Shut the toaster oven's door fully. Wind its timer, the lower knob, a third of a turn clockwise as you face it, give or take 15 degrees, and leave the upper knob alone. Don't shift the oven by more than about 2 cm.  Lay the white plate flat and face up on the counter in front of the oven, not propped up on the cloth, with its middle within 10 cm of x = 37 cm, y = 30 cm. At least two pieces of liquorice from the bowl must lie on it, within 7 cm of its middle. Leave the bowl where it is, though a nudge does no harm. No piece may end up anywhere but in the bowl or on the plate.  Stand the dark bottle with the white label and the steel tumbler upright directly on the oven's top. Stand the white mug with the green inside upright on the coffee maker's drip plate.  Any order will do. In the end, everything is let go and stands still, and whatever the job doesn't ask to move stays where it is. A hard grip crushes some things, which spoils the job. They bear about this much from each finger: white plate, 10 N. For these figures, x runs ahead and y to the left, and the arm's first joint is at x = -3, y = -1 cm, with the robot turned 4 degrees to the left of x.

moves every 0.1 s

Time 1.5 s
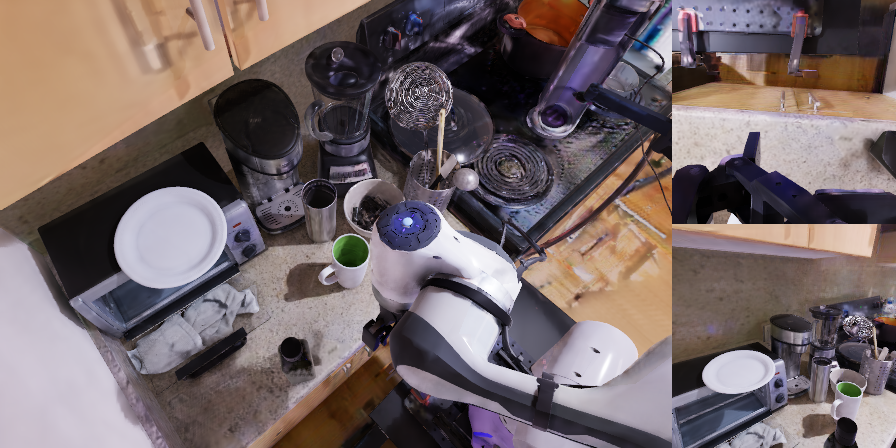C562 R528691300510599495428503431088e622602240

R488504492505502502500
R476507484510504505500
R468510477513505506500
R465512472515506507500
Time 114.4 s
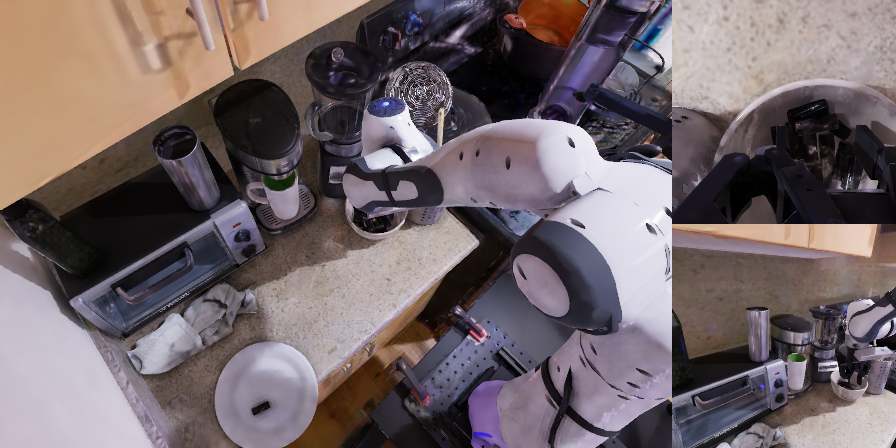C562 R527733374506599487403502477052e572599299

R495518509500498503500
R495517509500498503500
R496517508500498502500
R496517507499498502500
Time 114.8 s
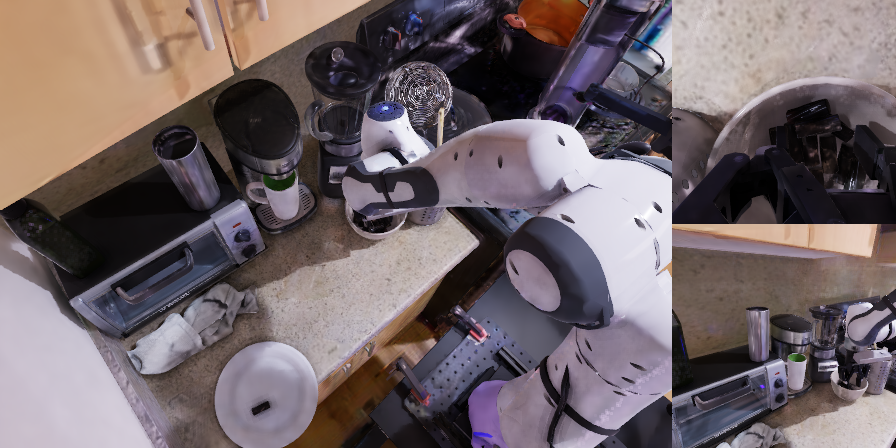C562 R526736375505599487403502477052e571600300

R496515506499498502500
R496512507500498502500
R496509507500498503500
R496508507500498503500
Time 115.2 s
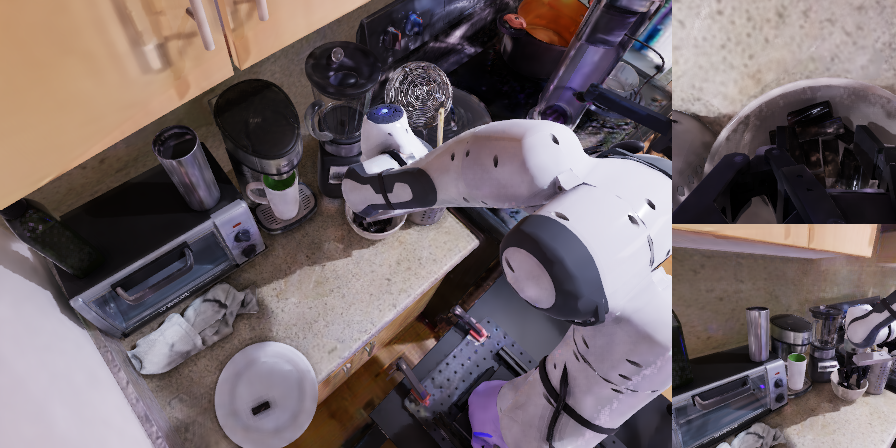C562 R527738375505599487403502477052e570601301

R496507507500498503500
R496507506500498502500
R497507506
R498505505
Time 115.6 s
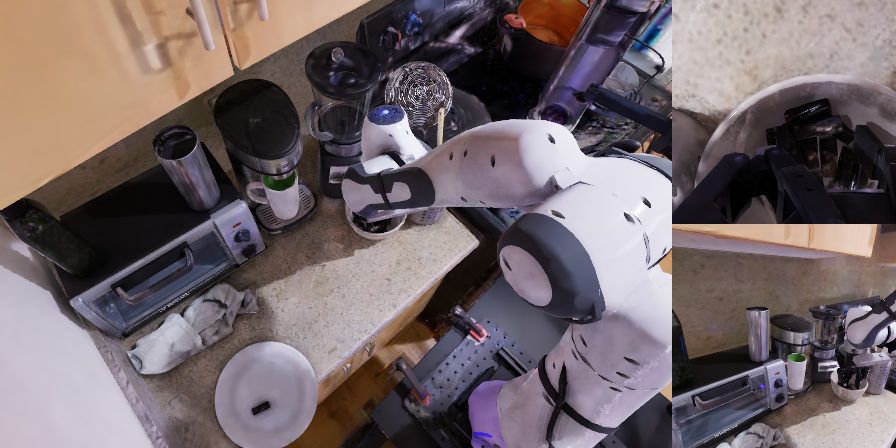C562 R526739375504599487403501476052e570601302

R498503505
R499501504
R499499502
hold
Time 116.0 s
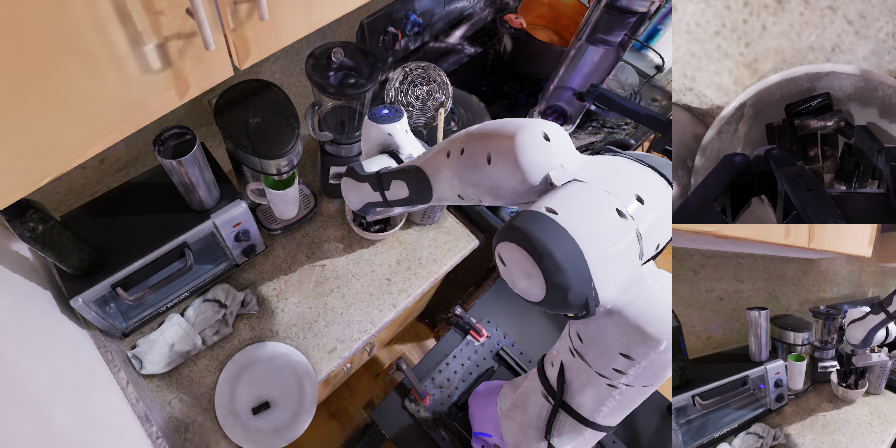C562 R526740377504599487403500475052e569602303

hold
hold
hold
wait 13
R500499500500495503494
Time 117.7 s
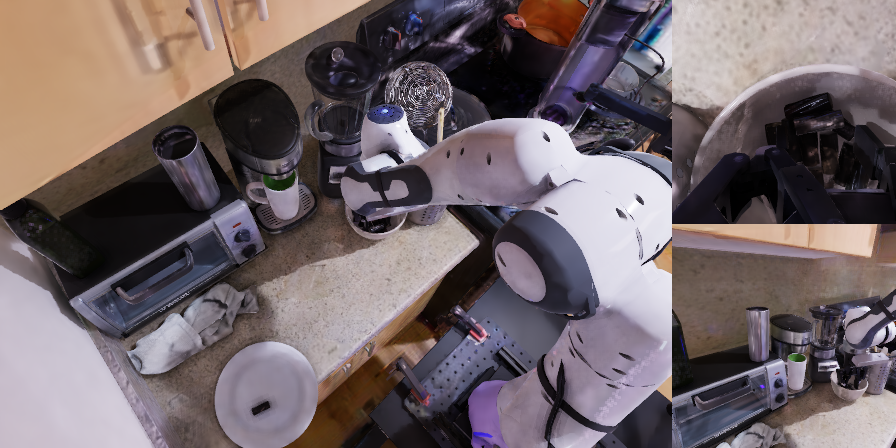C562 R526740376504599487403500475051e569602303

R500498500500491506494
R500498500500487508500
R501498500500485510500
R502499501501489508500
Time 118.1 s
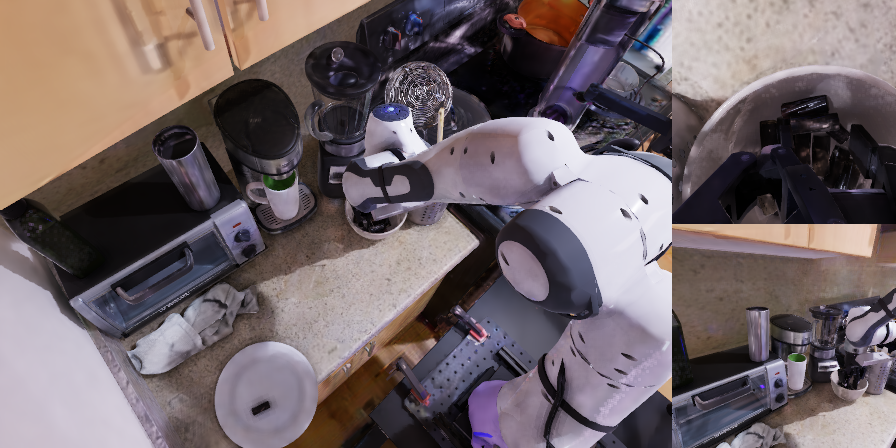C562 R525739376499599485407494464046e570602303

R502500502502493505500
R501500502502496503500
R500501502502498502500
R500501502502499502500
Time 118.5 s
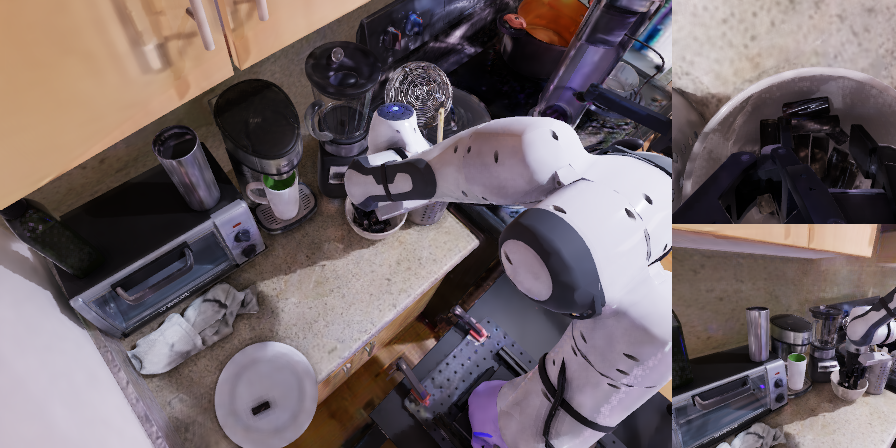C562 R525739376498599485408492461046e571602303

R500501502502499502500
R501500502
hold
hold
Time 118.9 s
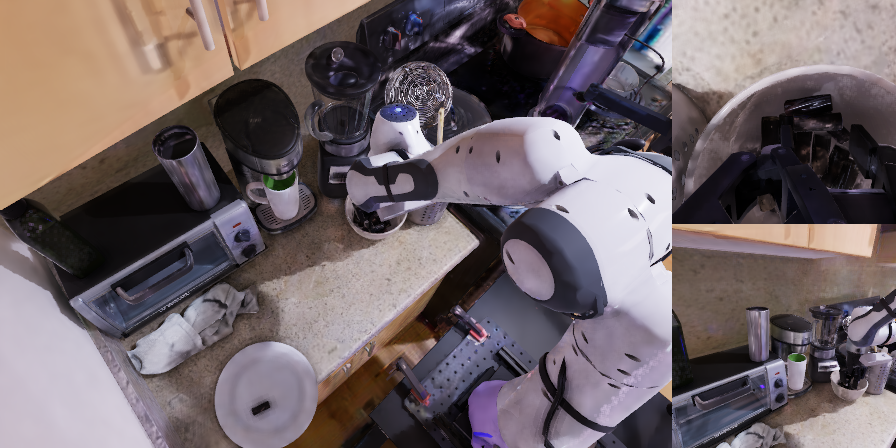C562 R526740376497599487409492460046e571601303

hold
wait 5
R499503500
R499505500
R499507500
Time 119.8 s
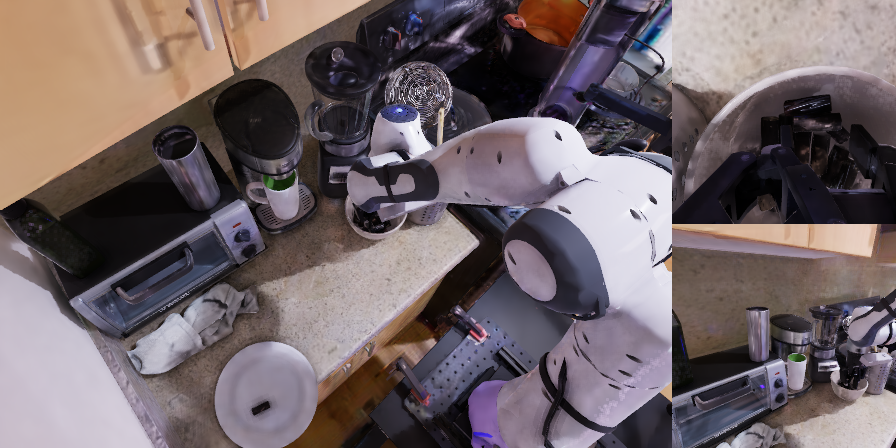C562 R525739376496599487409491460046e571601303

R499509500
R499511500
R498513500
R498514501
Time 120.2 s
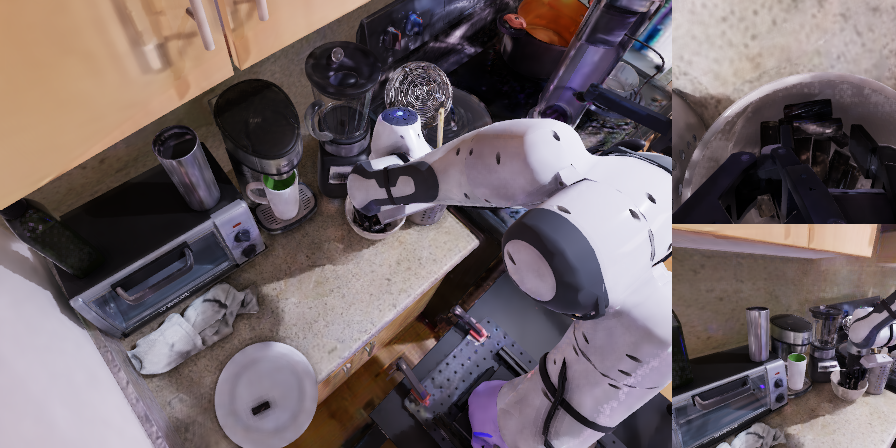C562 R526741375496599487409491460046e571601303

R498515501
R498515502
R498515502
R498514502
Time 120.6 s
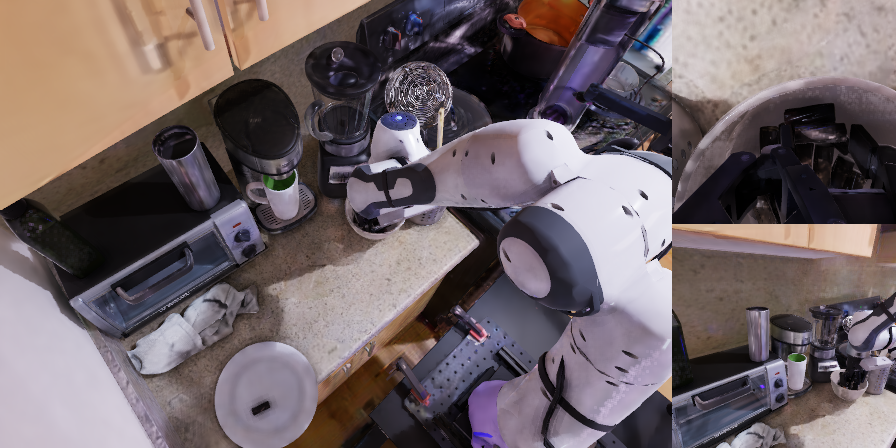C562 R526743375496599487409491460046e571602304

R498514502
R498511502
R498509502
R498507502
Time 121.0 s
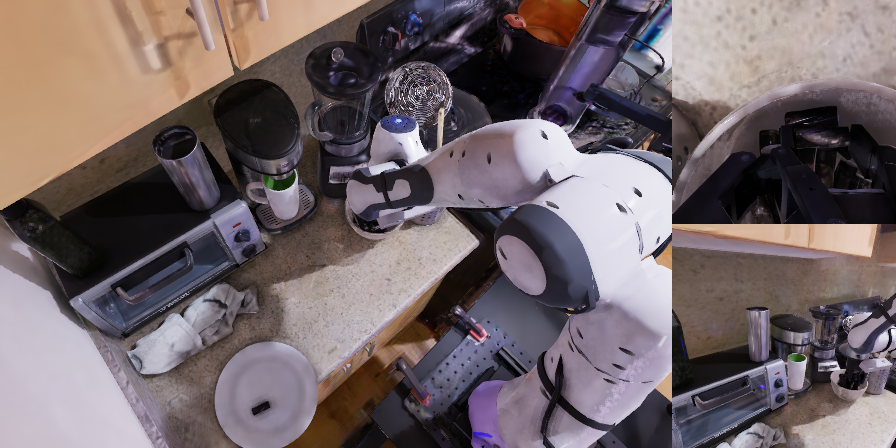C562 R526745375496599487409491460046e570603305

R498507502
R498506502
R498506502
R498506502
R498505502
R498498504500499500500
R498491506
R498491505
R498491505
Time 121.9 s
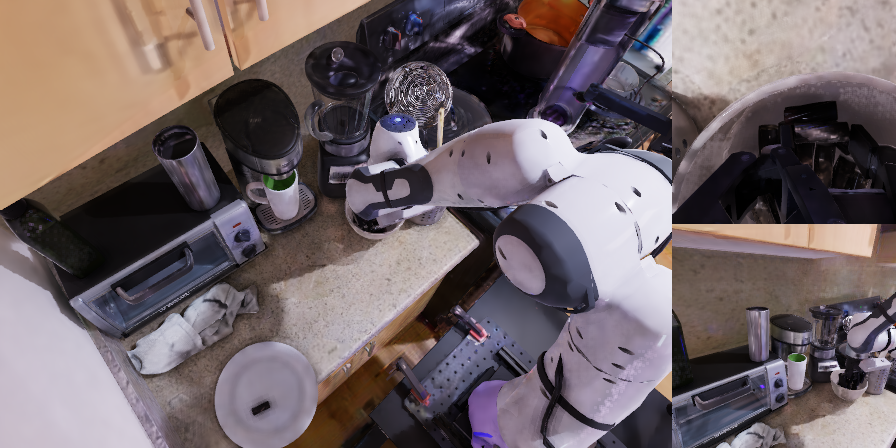C562 R525744376496599488409491459046e570603305

R500493502
R501494501
R501495500
R501495500
R501495499
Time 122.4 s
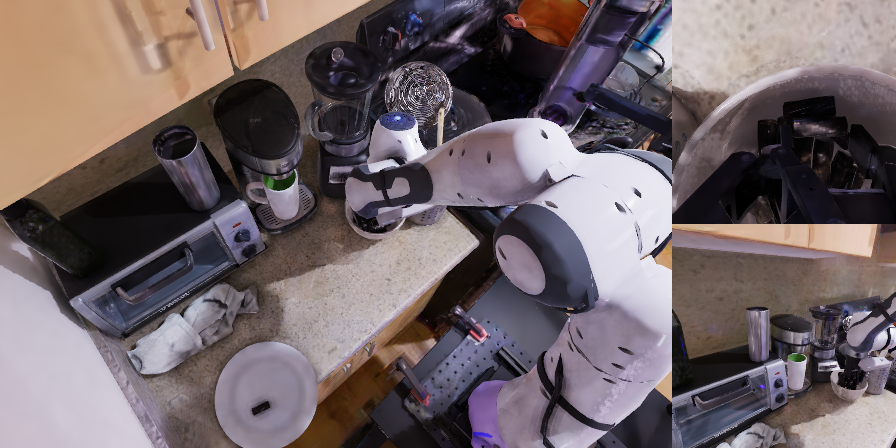C562 R525744376496599488409491459046e570603305

R502496499
R502496499
R502497500
R502498500
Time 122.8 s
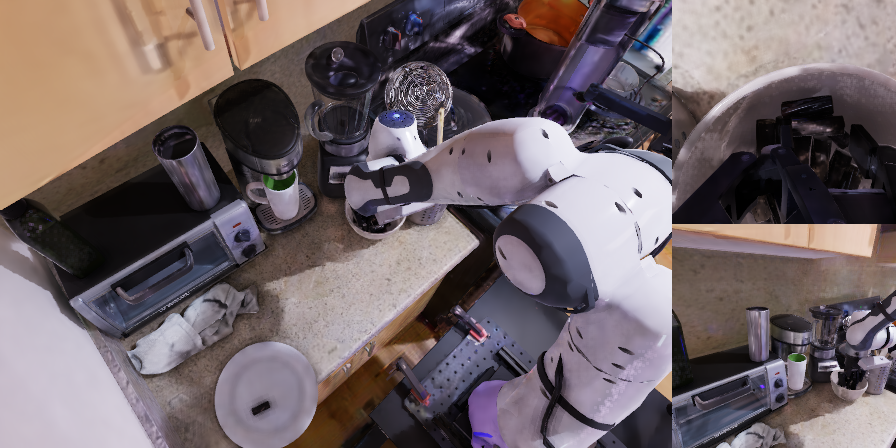C562 R524743376496599487409491459046e570603305

R503498500
R502499500
R502499499
R501499499
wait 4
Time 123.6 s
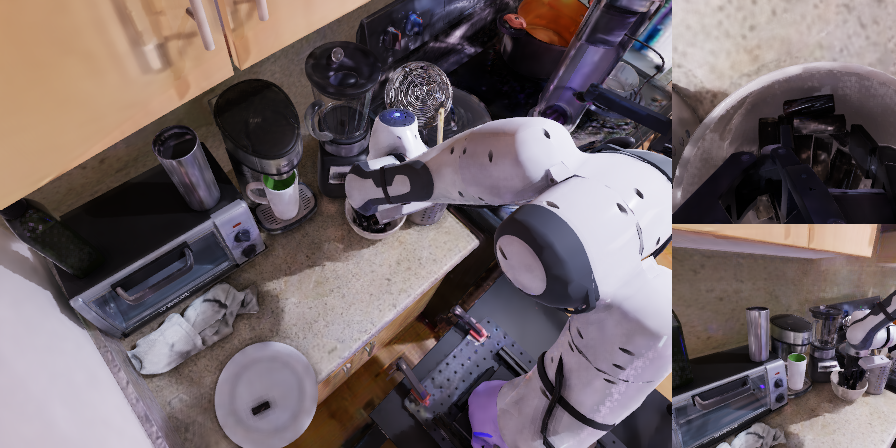C562 R525743377496599487409491459046e570603305

hold
hold
R501503498
R501505498
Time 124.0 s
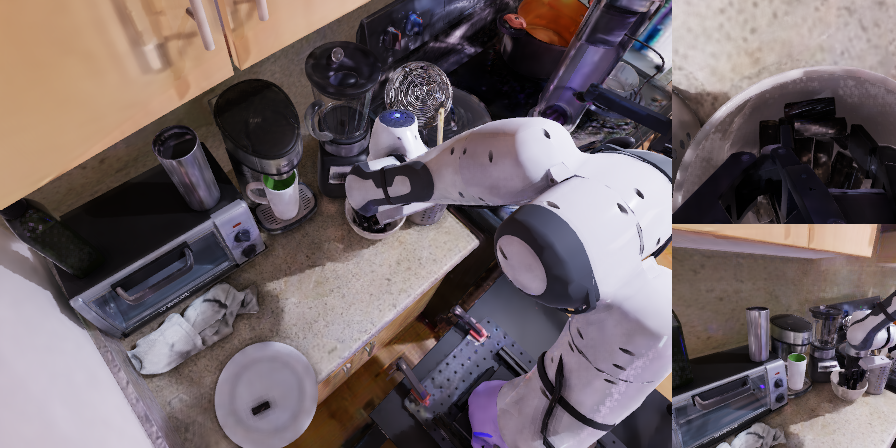C562 R525743376497599487409491459046e570603305

R500507498
R499509500
R498510501
R497511502
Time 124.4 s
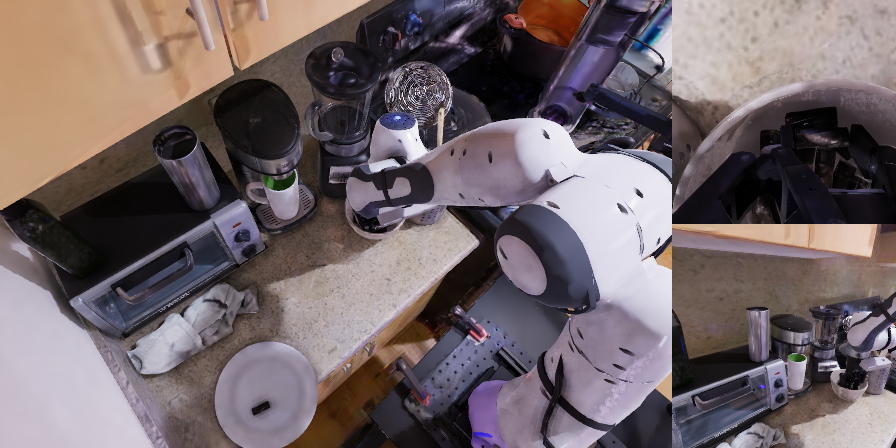C562 R526744375497599486409491459046e570603305

R496511503
R496510504
R496509505
R495508506
R495508506
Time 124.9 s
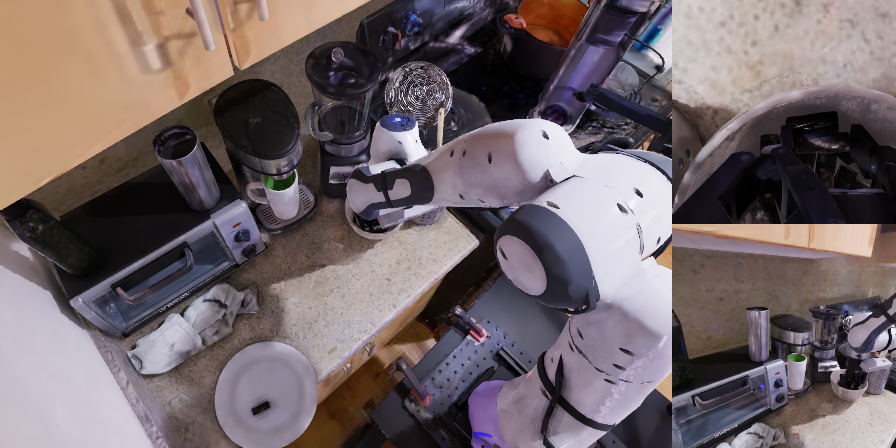C562 R526745374497599486409492459046e570603305

R495508506
R496508505
R497506503
R497505503
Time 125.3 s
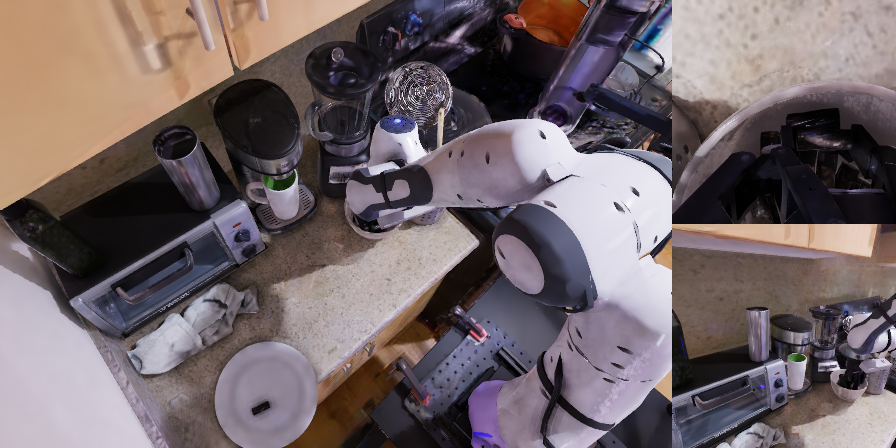C562 R526745375497599487409492459046e570603305

R497505502
R497505502
R497505502500500500460
R497505502500500500460
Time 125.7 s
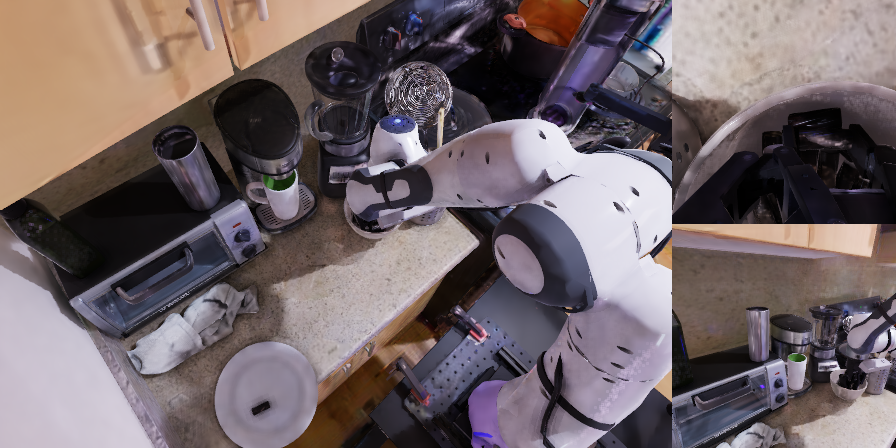C562 R525745376497599488409492459041e570603305

R497505501499500500460
R499507499499500500462
R499506499499500500464
R499506499499500500464
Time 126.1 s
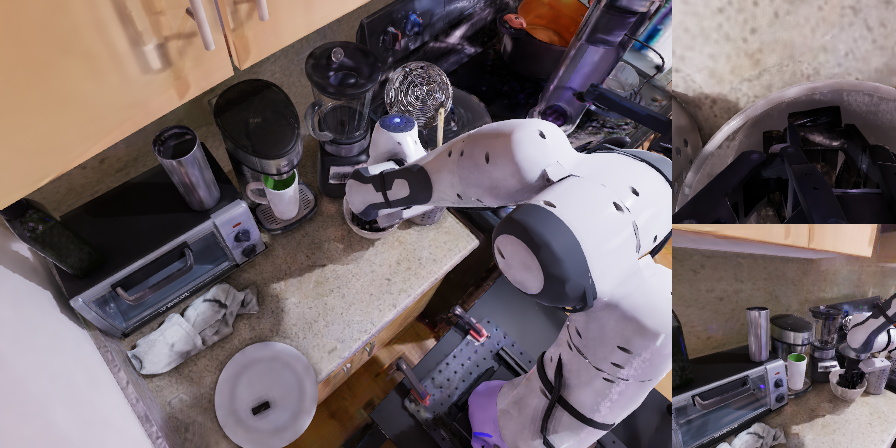C562 R525745376496599488409492459036e570603305

R499506499499500500464
R499506499
R499506499
R499506499
R499506499
R499498500
R500489501
R500472501
R500456501
R501439499
R503428497
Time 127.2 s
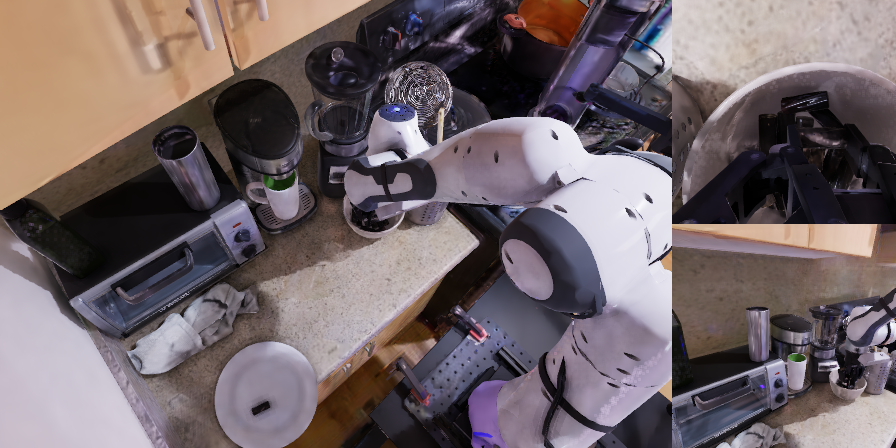C562 R524737378496599488410491458036e571601302

R506442495
R507460494
R508478493499501498490
R508489493498502497490
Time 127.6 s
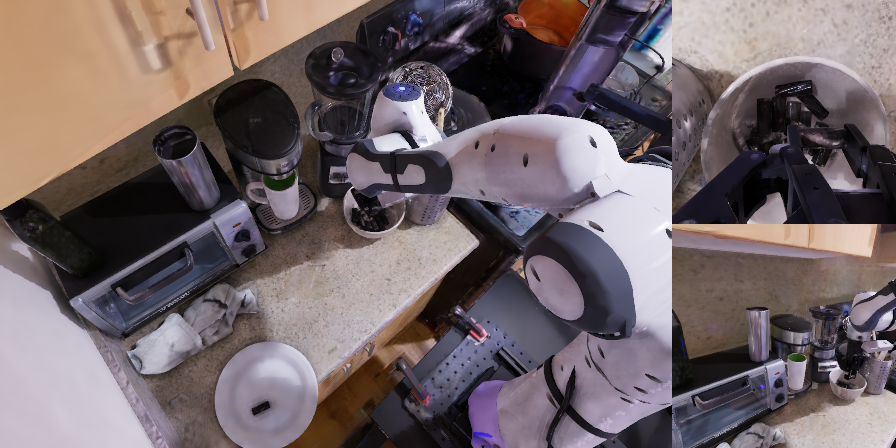C562 R523726378495599488410490457036e575598297

R507493493498502497490
R507493493498502497490
R505492495
R503492497
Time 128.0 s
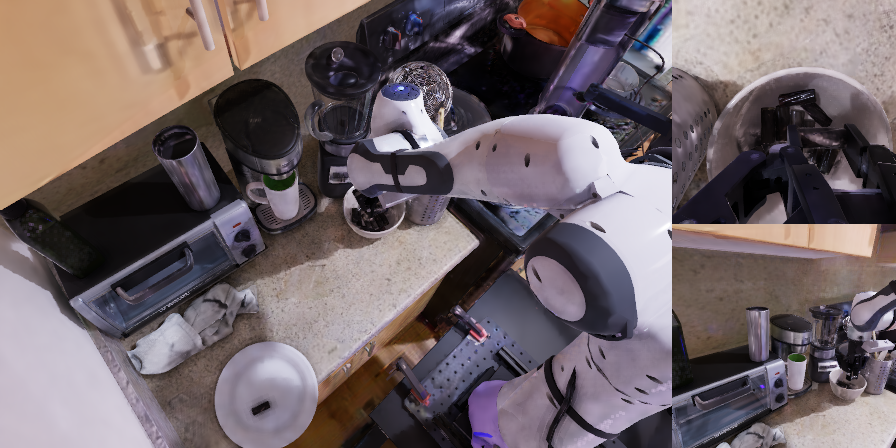C562 R525726377497599487409492458036e575598296

R501493498
R500496499
hold
hold
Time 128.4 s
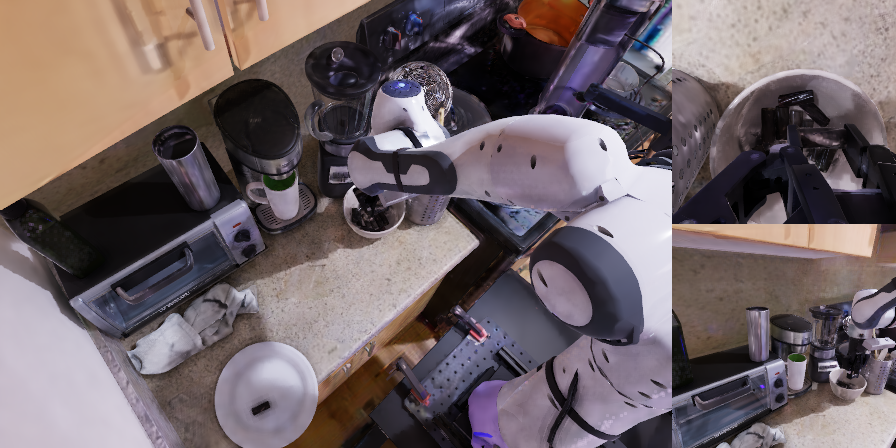C562 R525724376497599487409492459036e576597295

R501502500
R501502500
R500502500
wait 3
R491503488
R483505476
R476506465
R479503472
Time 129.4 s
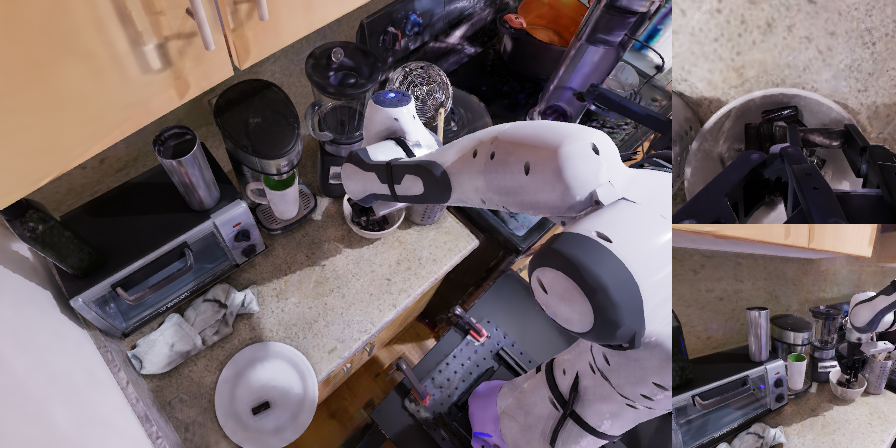C562 R521726370499599485409492458036e575597294

R479501471
R478500469502501502490
R475501464502501503490
R480500472502501503490
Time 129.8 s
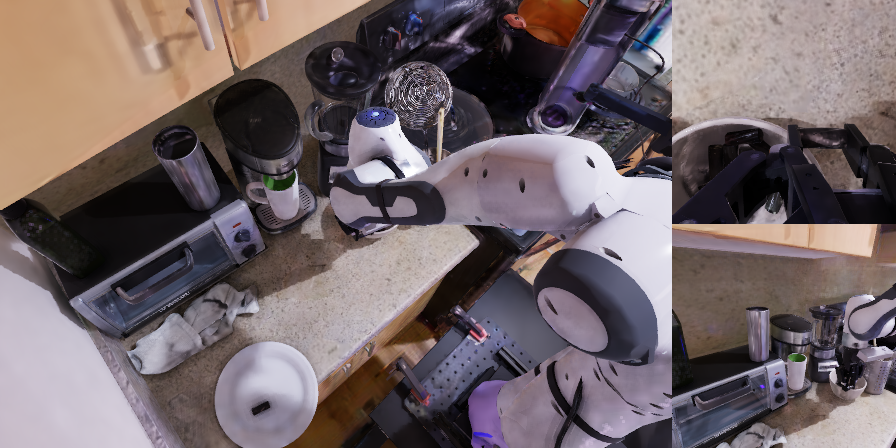C562 R515728361499599485410493457036e574596291

R479501470502502503490
R477501468502502503490
R473502463501502503490
R478501471501502503490
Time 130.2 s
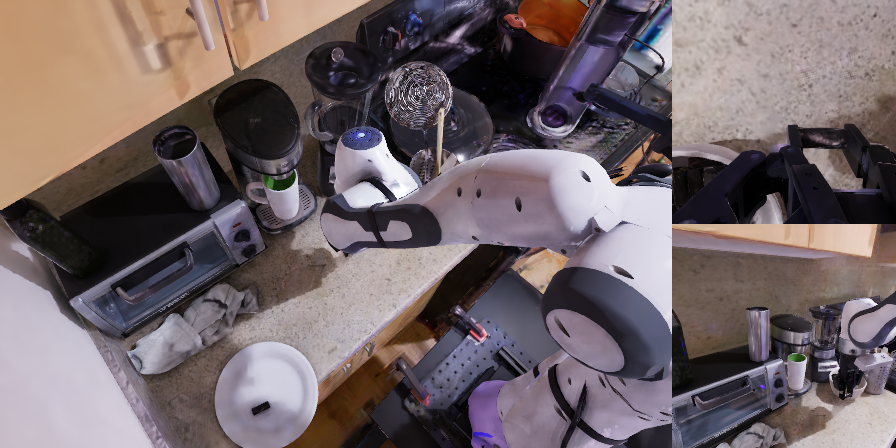C562 R509729351500599486410494457036e574595288

R477500470501502503490
R476501469501502503490
R473501463501502503490
R478500471500502504490
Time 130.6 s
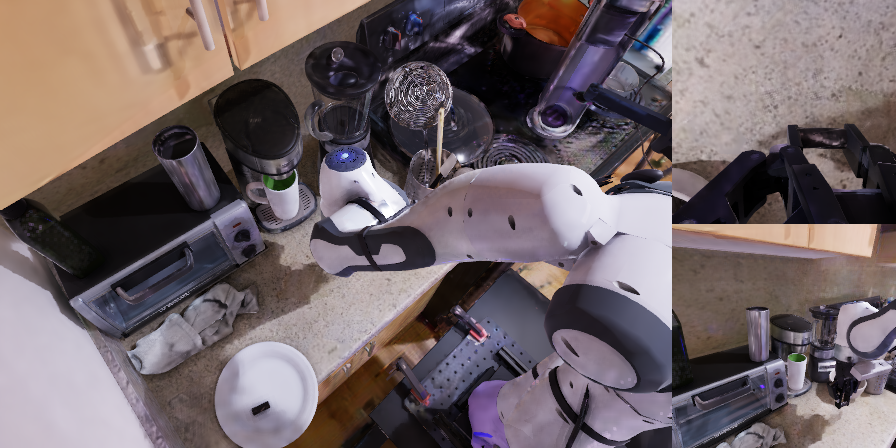C562 R503730342500599487410494457036e573595286

R477501469500502504490
R477501468500503503490
R473502464501503503490
R478500471501502503490
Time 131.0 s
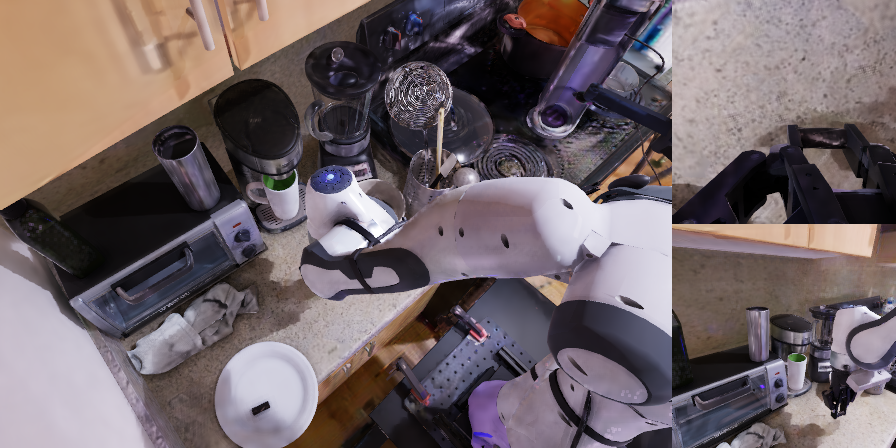C562 R496731333500599487410494457036e572595284

R477501470500502503490
R476501468500502503490
R472502464500503503490
R477502471500502503490
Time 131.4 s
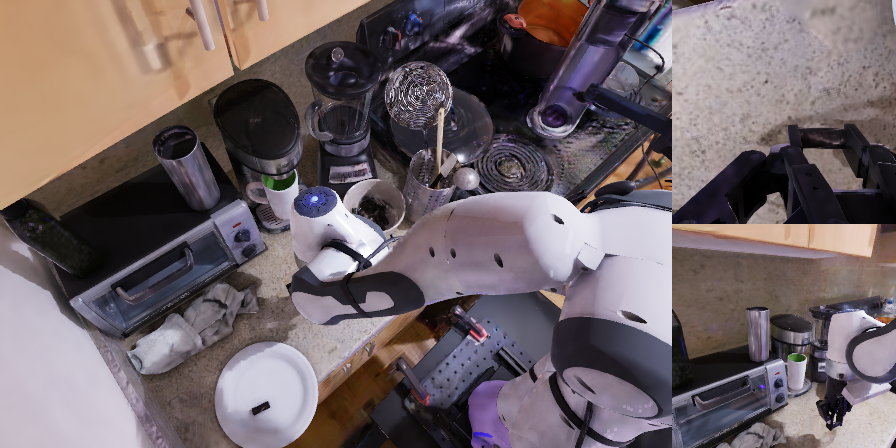C562 R490732323500599487410494457036e570595282

R476503470500502503490
R474504469499502503490
R471506464499503503490
R475506472499503503490
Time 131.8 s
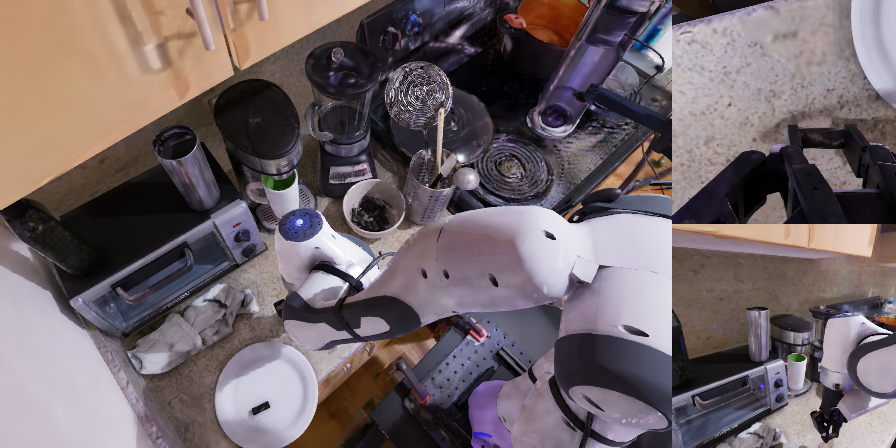C562 R485732314499599488410494457036e569595280

R474507470499502503490
R472507468499502503490
R468508464499502502490
R473506472498502502490
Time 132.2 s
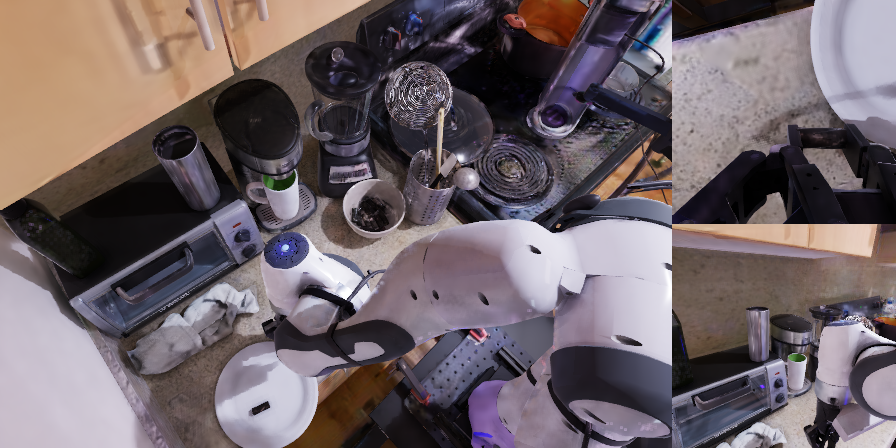C562 R479734304499599488410494457036e566595280

R471506471498502502490
R469506471499502502490
R465507465
R471507473
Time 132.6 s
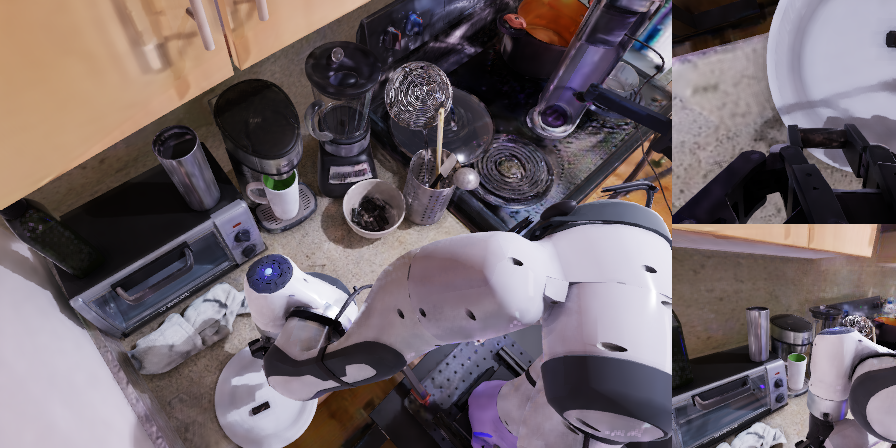C562 R473735295498599488410493458036e563596279

R470508472
R469510472
R467511469
R471510474
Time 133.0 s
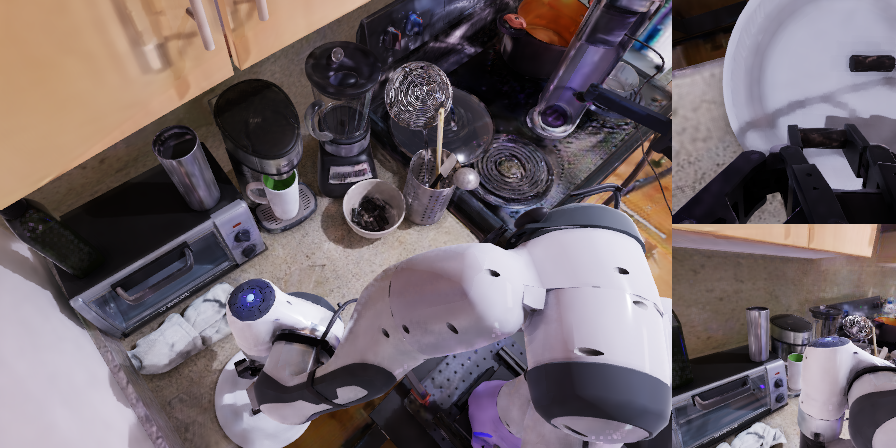C562 R467737286498599488410493458036e559598279

R477516482
R482520491
R485523496
R487522497
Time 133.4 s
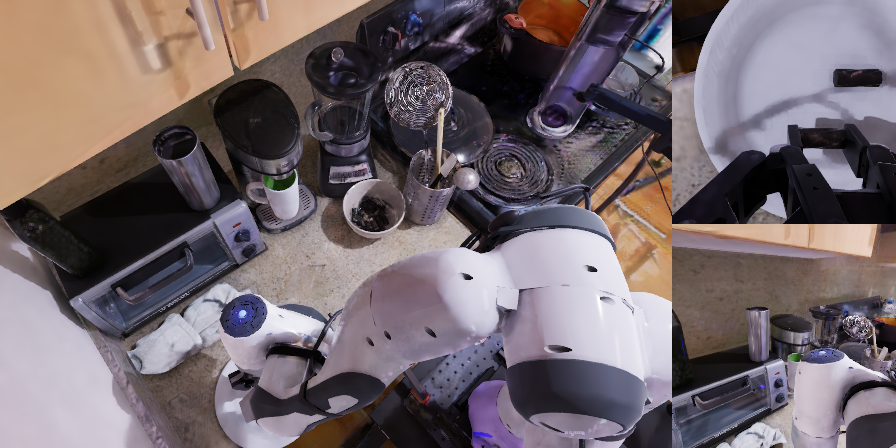C562 R465742282498599488410493458036e554600280

R487519497
R487516498
R488513498
R488512499
